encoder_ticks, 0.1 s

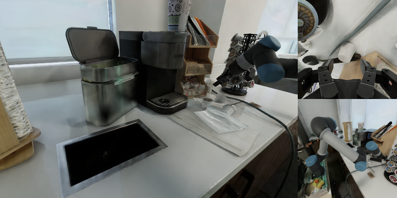R joints -223 -60 100 -164 -65 120, 694 -316 85, 66 -4 -75, -31 90 -31, 54. Camera 271 471 320, 74 -53 -41, -57 -82 4
-485,1370,3181,181,1304,3412,54

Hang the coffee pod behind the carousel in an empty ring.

-477,1400,3159,171,1299,3418,54
